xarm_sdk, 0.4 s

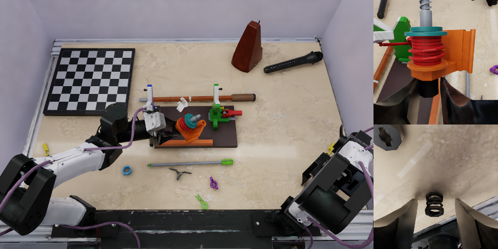R 108 -406 16, 0 -1 -100, -75 -66 1, 51. L 254 23 158, 23 -96 -14, -96 -21 -17, 25. Camera -165 -13 957, 48 1 -88, 0 -100 -1
right.set_servo_cartesian([108.0, -405.8, 16.3, 179.6, -0.4, -48.6])
right.set_gripper_position(492)
left.set_servo_cartesian([253.6, 23.4, 158.0, -129.8, -77.5, -127.5])
left.set_gripper_position(243)

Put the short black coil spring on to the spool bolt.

right.set_servo_cartesian([108.6, -405.6, 18.9, 179.8, -0.5, -48.5])
right.set_gripper_position(99)
left.set_servo_cartesian([253.6, 23.4, 157.9, -129.5, -77.5, -127.8])
left.set_gripper_position(127)
